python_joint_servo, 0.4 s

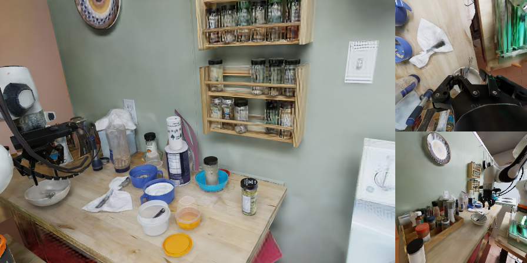R joints 38 -22 2 -165 0 143 -34, 264 217 126, 0 0 -100, -96 29 0, 51. Camera -81 -607 528, 77 53 -35, 54 -84 -7
arm.servo_j([0.662, -0.376, 0.036, -2.874, 0.004, 2.496, -0.595])
arm.gripper.move(0.051)

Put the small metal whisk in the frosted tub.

arm.servo_j([0.637, -0.266, 0.031, -2.950, 0.001, 2.684, -0.547])
arm.gripper.move(0.033)
